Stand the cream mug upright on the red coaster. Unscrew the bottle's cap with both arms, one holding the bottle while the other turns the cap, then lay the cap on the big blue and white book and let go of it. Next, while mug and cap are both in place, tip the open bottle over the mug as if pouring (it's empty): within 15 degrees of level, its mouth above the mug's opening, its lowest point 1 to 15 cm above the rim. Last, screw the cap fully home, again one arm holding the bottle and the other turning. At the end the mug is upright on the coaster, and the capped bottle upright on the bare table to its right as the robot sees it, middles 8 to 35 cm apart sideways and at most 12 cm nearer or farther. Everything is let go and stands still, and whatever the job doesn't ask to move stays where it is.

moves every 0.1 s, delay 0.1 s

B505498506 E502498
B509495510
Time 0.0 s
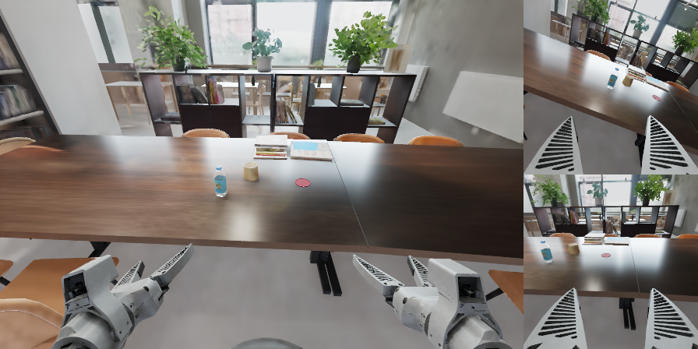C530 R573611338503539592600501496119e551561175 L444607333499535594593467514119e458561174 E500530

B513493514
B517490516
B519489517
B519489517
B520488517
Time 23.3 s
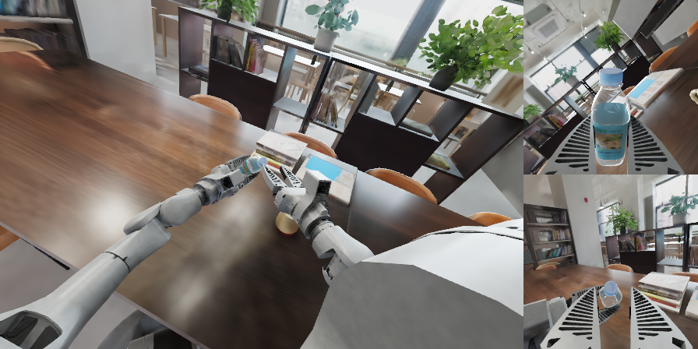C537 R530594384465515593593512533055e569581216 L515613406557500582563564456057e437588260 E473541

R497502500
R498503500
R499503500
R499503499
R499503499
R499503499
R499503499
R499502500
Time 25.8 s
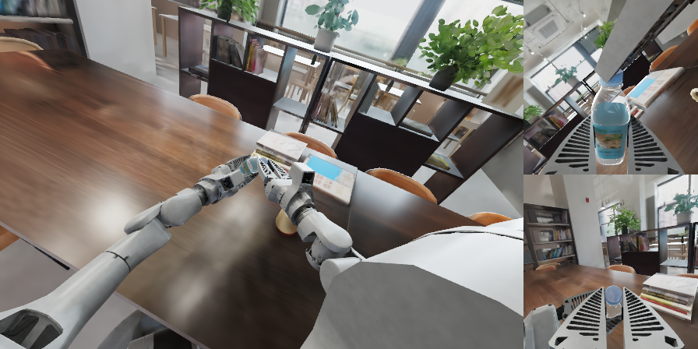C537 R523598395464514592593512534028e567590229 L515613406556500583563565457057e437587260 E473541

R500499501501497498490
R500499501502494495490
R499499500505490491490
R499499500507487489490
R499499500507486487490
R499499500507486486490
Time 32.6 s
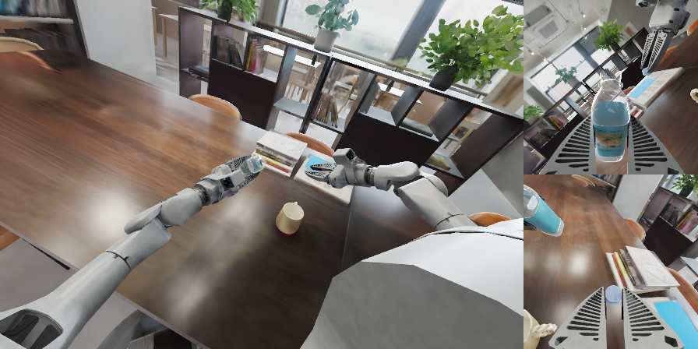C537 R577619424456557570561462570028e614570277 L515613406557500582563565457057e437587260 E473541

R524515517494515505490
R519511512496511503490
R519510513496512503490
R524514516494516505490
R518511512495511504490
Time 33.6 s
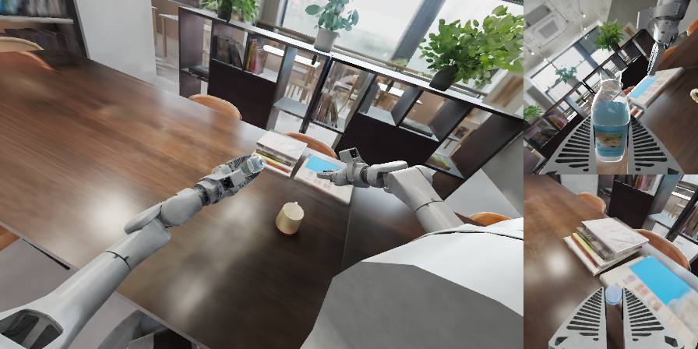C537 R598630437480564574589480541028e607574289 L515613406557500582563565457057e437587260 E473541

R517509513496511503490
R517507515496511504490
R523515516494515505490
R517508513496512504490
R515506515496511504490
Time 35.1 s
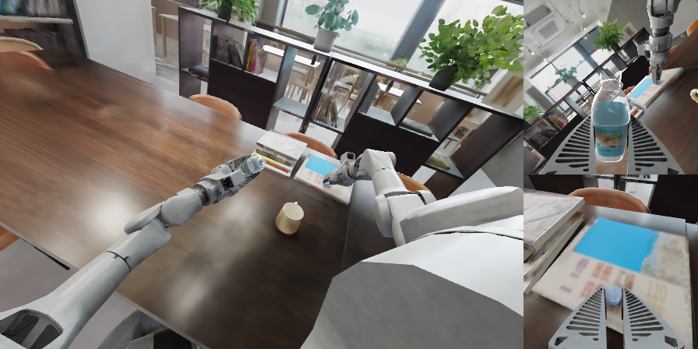C537 R619653453507578563599498490027e582568324 L515613406557500582563565457057e437587260 E473541

R499505501499499500528
R499503500499500500528
R500502499500500499525
hold
R498504498
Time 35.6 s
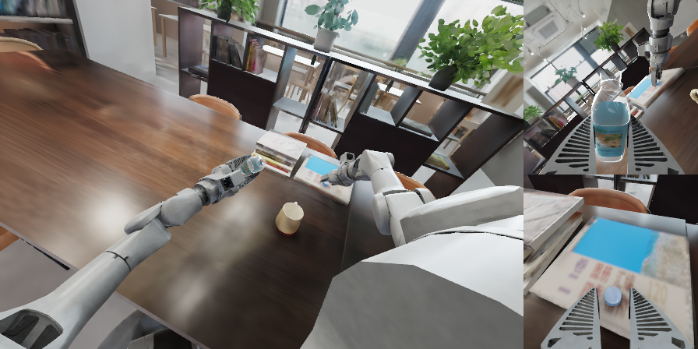C537 R619654454508577563600498490053e581568325 L515613406557500582563565457057e437587260 E473541

R498503499
R498501500
R499496497
R499491493
R500484487
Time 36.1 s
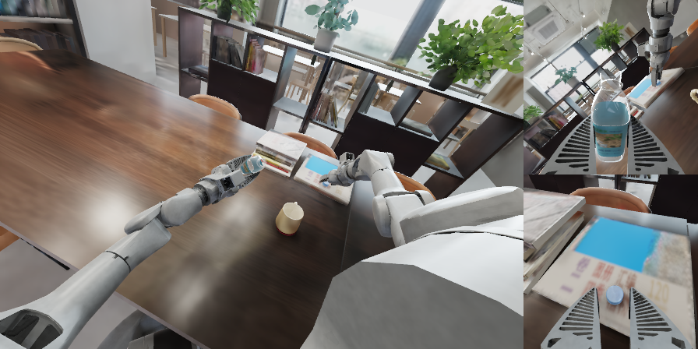C537 R618653453507577563600498490053e582569323 L515613406557500582563565457057e437587260 E473541

R501479483
R501483485
R501489488
R501495493
R501500497
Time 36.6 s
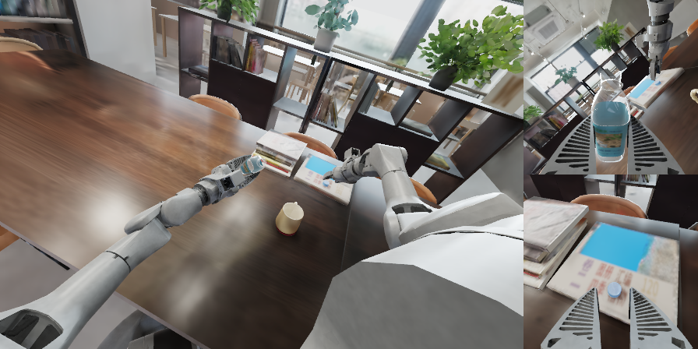C537 R618645448507577563600498491053e587572317 L515613406557500582563565457057e437587260 E473541

R502501499
hold
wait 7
L506501499502500504490
L511501498504500507490
L520500497508500512490
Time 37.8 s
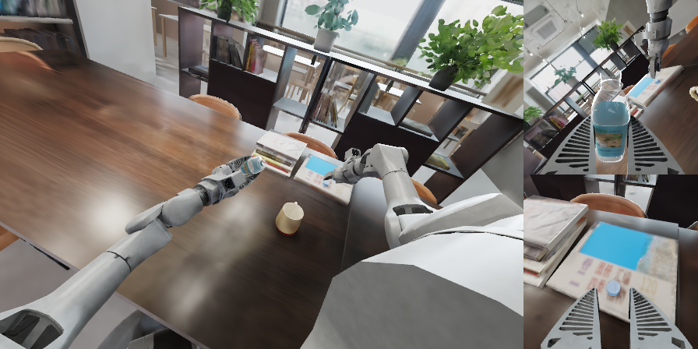C537 R618645447508578563600498491053e587572316 L516614406556501583560568458057e438587260 E473541

L524500497510500516490
L527498496510500517490
L527497497511500517490
L527497497511500517490
L527497498511500517490
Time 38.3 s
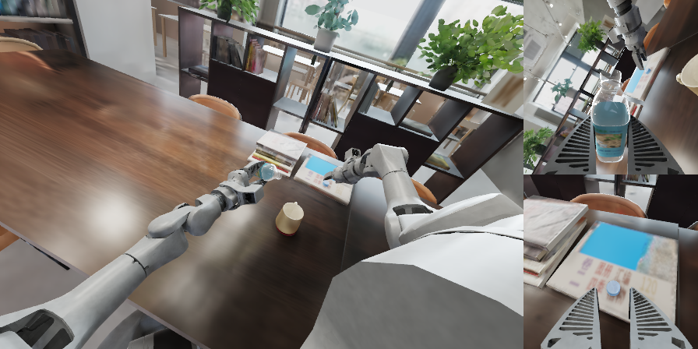C537 R618645447508578563600498491053e587572316 L528615404556504583537588471057e441587262 E473541

L527496498511500517490
L525497498510500515490
L516497499506500509490
L513497499505500508490
L514498498506500509490
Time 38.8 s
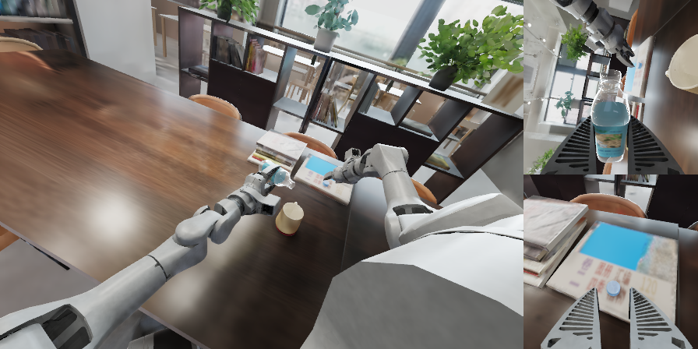C537 R618645447508578563600498491053e587572316 L538614403555506584513598484057e446585265 E473541

L515499498505500508490
L512498499504500506490
L510497499504500505490
L508498499503500504490
L508498499503500504490
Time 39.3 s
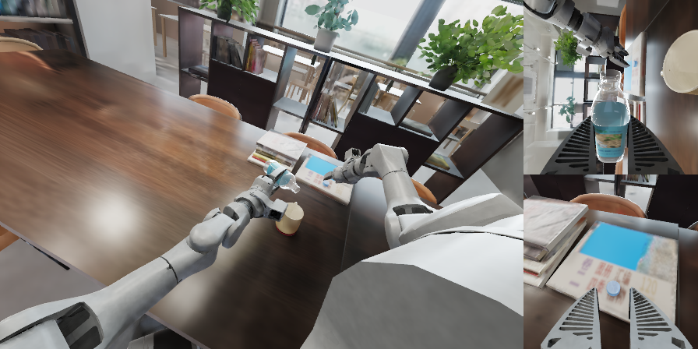C537 R618645447508578563600498491053e587572316 L543614402553507584501600491057e449584267 E473541

L508498499503500504490
L508498499503501503490
L508498499503501503490
L506497499
L504497499
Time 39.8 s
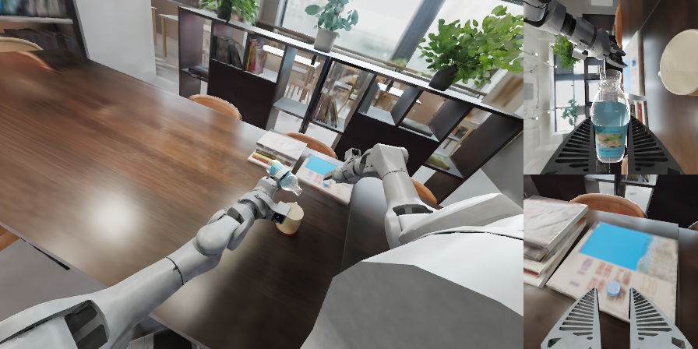C537 R618645447508578563600498491053e587572316 L546614402553507584495600494057e451584268 E473541

L503497499
L503497499
L503497499e499497504
L503497499
L499498502
hold
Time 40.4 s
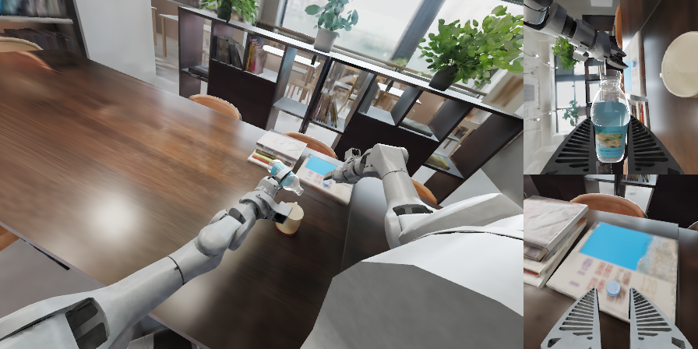C537 R618645447508578563600498491053e587572316 L547613402553507584495600495057e451583269 E473541

hold
hold
hold
hold
hold
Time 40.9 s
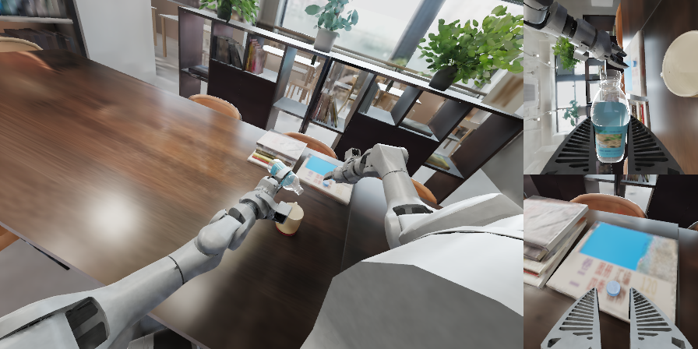C537 R618645447508578563600498491053e587572317 L547613402553507584495600495057e450583269 E473541

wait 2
R500504503 L495500500497500497490
R501509506 L490499501495500493490
R500513510 L480500503493500488490
R501514513 L476501502490500484490
R501512513 L474500502490500483490
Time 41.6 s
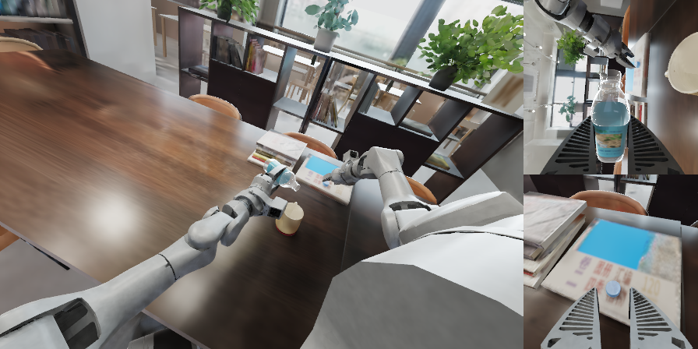C537 R618649449508578562600498490053e585571319 L541613403554506584508599488057e447584267 E473541

R500510512 L476501501490501483490
R499507509 L475502502490501483490
R498505507 L475501502490501483490
R498502505 L475502501489501483490
R498501502 L474503501489501483490
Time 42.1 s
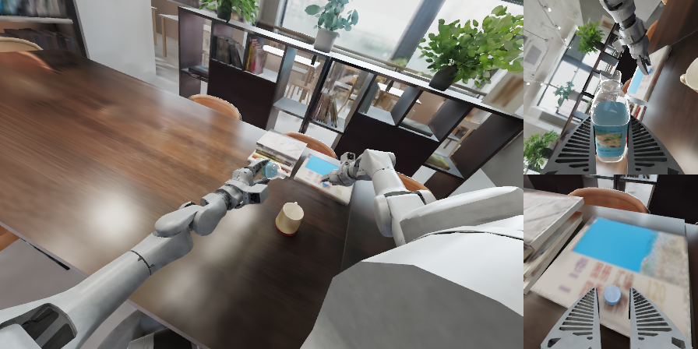C537 R619653453508578563599498490053e581568324 L528612405556503583539587471057e440586263 E473541

R498500501499500500460 L475502501490501483490
R498501500499499500460 L476502502490500484490
R498501500499499500464 L485503500494500490490
R500494497500500499473 L491503499496501494490
R499488497500500500473 L491502500496501495490
